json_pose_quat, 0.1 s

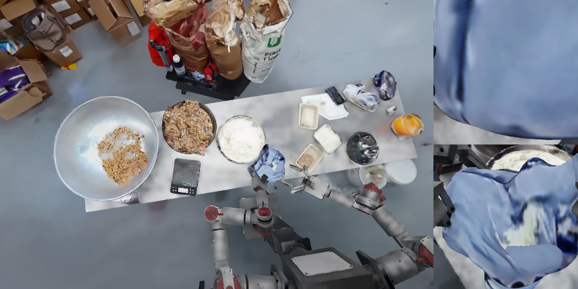R 434 47 394, 52 66 -55, 80 -60 4, 79. L 472 159 253, 52 -17 -83, -70 -64 -31, 65. Camera 503 392 1463, 12 -2 -99, -15 -99 0
{"right": {"position": [0.434, 0.047, 0.394], "rotation": [0.198, -0.784, -0.401, -0.431], "gripper": 0.079}, "left": {"position": [0.472, 0.159, 0.253], "rotation": [0.041, -0.861, 0.419, -0.285], "gripper": 0.065}}

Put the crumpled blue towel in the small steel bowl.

{"right": {"position": [0.434, 0.047, 0.392], "rotation": [0.196, -0.785, -0.400, -0.430], "gripper": 0.080}, "left": {"position": [0.474, 0.161, 0.253], "rotation": [0.042, -0.860, 0.420, -0.286], "gripper": 0.025}}
